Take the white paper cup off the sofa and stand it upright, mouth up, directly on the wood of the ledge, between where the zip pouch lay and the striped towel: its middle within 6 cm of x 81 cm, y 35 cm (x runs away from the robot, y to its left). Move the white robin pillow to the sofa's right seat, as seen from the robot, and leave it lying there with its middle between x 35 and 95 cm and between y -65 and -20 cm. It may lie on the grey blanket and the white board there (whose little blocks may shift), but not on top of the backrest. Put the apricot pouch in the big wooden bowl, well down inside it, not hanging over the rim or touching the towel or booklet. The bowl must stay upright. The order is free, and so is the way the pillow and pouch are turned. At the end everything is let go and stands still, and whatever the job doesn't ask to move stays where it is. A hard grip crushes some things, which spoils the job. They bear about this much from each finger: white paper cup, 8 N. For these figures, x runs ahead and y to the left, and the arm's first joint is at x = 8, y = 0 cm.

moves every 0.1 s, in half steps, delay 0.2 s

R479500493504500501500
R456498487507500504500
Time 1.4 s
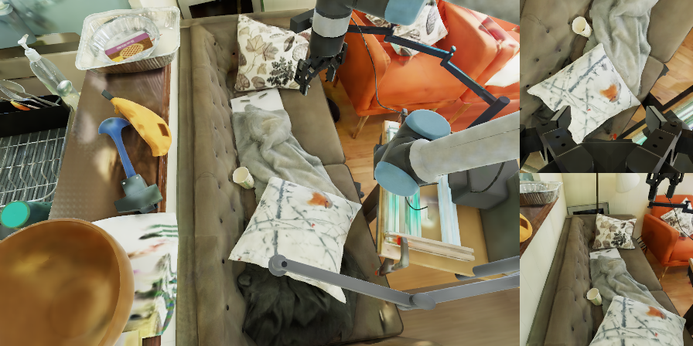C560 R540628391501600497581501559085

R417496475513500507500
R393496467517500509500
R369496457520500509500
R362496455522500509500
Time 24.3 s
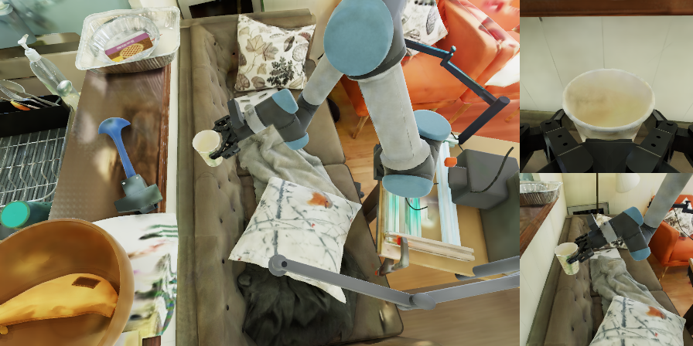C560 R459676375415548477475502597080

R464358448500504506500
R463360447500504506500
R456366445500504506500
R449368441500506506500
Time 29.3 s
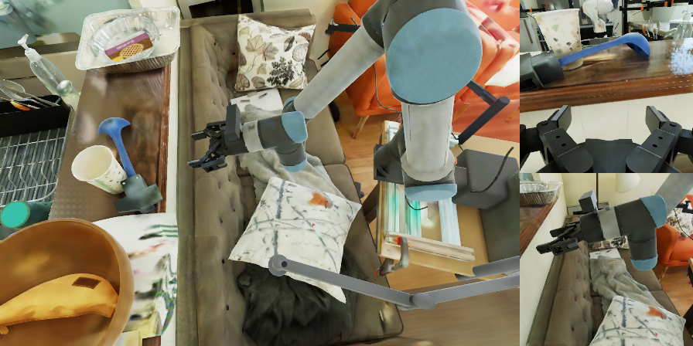C560 R457651354404529496497506600085

R573600588505484479490
R573598588509472469480
R571598588510470468489
R569598589510470470481
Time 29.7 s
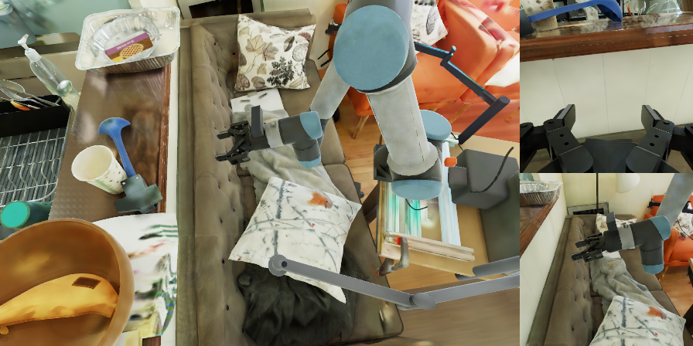C560 R471669370406534493495506600075

R568600590510470470490
R566600589509472472482
R565600590509474472490
R565598590509474472482
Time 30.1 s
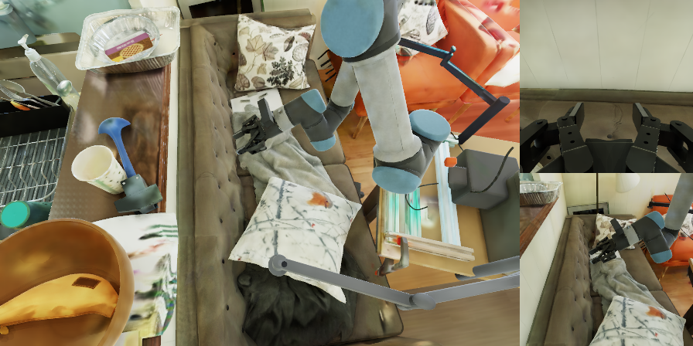C560 R483688386418553479477503597056

R565600590510474473490
R565602585510472473482
R566606580510472473490
R568614568510472470481
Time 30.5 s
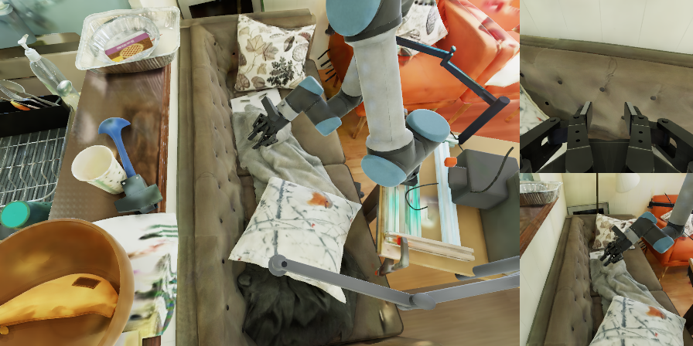C560 R496707402434568469461504592037

R570620561510472470489
R568626548510474479484
R567628541512478489493
R566632525511482495489
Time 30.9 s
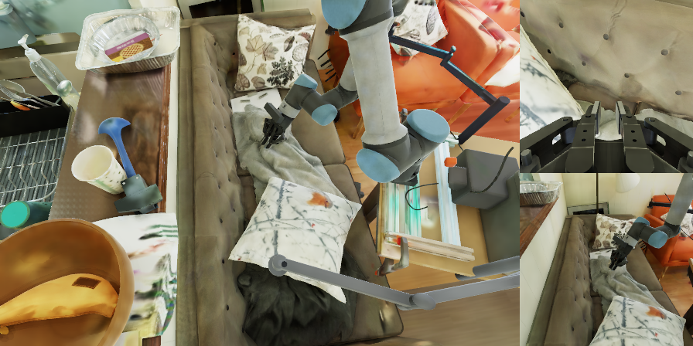C560 R508728414453581464446507584018

R565634515514482495495
R559624504513484496491
R552614497511486497500
R540590495507490499494
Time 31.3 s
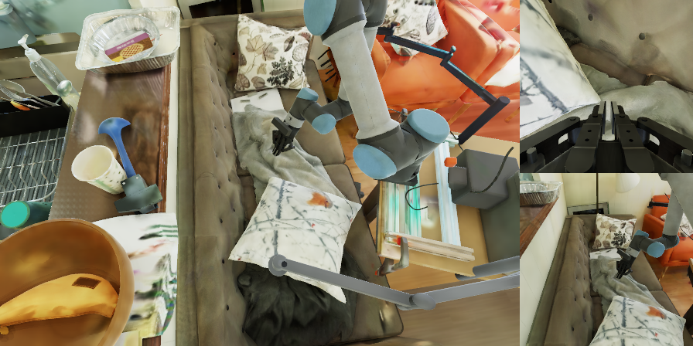C560 R520752418462586465437503577007

R534576495506490497500
R521548499504494499500
R516532499
R504512501
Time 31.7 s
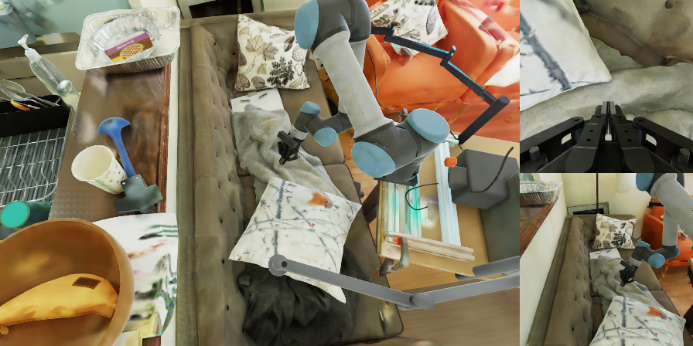C560 R528769416466588466431501573002

R501506501
R499500504
hold
R499500504
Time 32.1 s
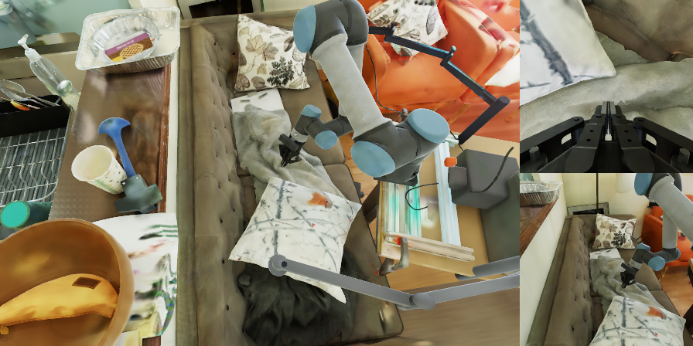C560 R529771416466588467431501572002

R499500504
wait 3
R497520491
R495540483
R493558470
R492558463
